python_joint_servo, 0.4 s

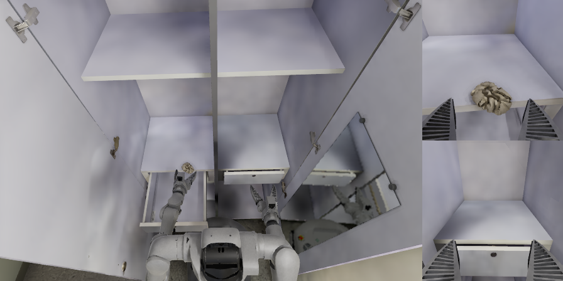R joints -142 4 8 -167 4 -24 7, 363 -254 163, 94 1 -34, 1 -100 1, 119. L joints 94 13 1 -142 -20 58 11, 524 205 47, 85 -7 -52, -9 -100 0, 119. Camera -144 10 1375, 57 2 -82, -1 -100 -3
right.servo_j([-2.485, 0.067, 0.147, -2.909, 0.078, -0.425, 0.116])
right.gripper.move(0.119)
left.servo_j([1.633, 0.234, 0.011, -2.483, -0.345, 1.016, 0.194])
left.gripper.move(0.119)

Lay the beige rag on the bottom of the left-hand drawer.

left.servo_j([1.480, 0.293, 0.013, -2.311, -0.369, 1.034, 0.102])
left.gripper.move(0.120)
